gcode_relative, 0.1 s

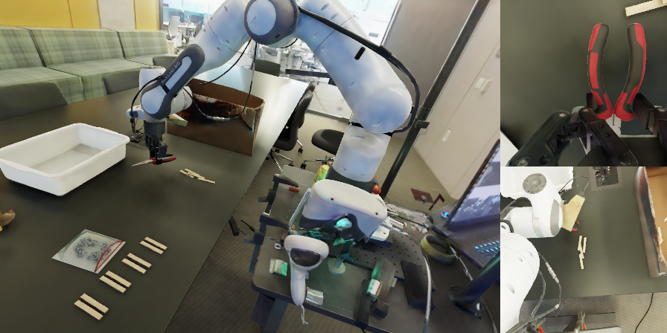R 682 1 75, -2 1 -100, -92 39 3, 45. Camera 89 662 599, 25 -82 -51, -91 -38 16

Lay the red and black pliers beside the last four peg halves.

G91 G1 X-8.8 Y-11.2 Z0.8 A-0.2 B-0.1 C-3.8 S4.2
